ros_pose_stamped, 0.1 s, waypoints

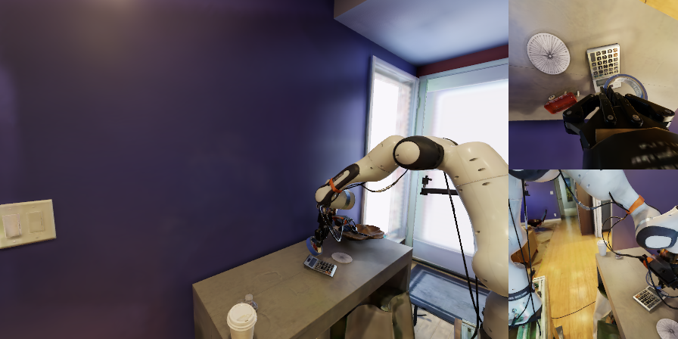R 607 -215 108, 12 17 -98, -1 99 17, 14. Camera 135 740 636, 70 -71 -13, -71 -70 -1
pose: {position: {x: 0.6067, y: -0.2149, z: 0.1083}, orientation: {x: 0.000, y: 0.995, z: 0.085, w: 0.059}}
gripper: {position: 0.0137}

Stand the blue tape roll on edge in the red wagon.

pose: {position: {x: 0.6261, y: -0.2518, z: 0.1163}, orientation: {x: -0.051, y: 0.983, z: 0.091, w: 0.154}}
gripper: {position: 0.0000}
